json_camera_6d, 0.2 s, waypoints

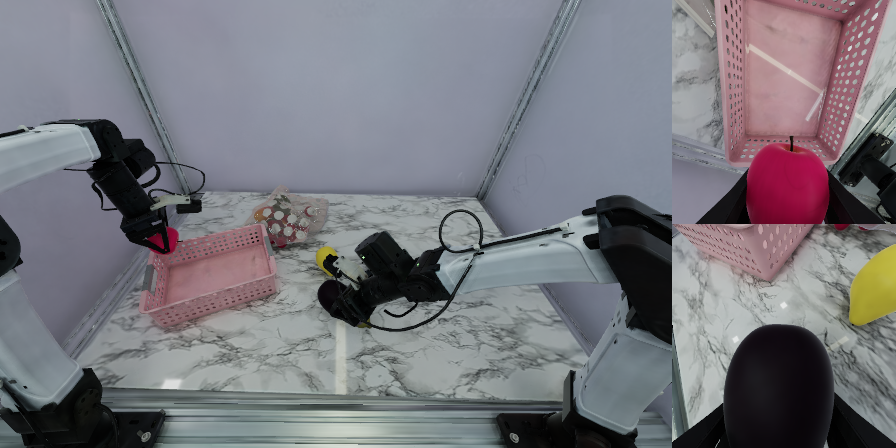R 12 184 585, -63 44 64, 52 -38 77, 64. L -396 41 581, 17 78 60, 50 46 -74, 56. Camera 574, 2 -76 -65
{"right": {"position": [0.012, 0.184, 0.585], "rotation": [-0.580, -0.815, -0.007, 0.520, -0.376, 0.767], "gripper": 0.064}, "left": {"position": [-0.396, 0.041, 0.581], "rotation": [0.852, -0.421, 0.311, 0.496, 0.461, -0.736], "gripper": 0.056}}

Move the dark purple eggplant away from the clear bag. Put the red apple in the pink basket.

{"right": {"position": [0.018, 0.201, 0.592], "rotation": [-0.575, -0.818, 0.025, 0.535, -0.353, 0.768], "gripper": 0.062}, "left": {"position": [-0.388, 0.089, 0.566], "rotation": [0.919, -0.304, 0.250, 0.361, 0.396, -0.844], "gripper": 0.051}}
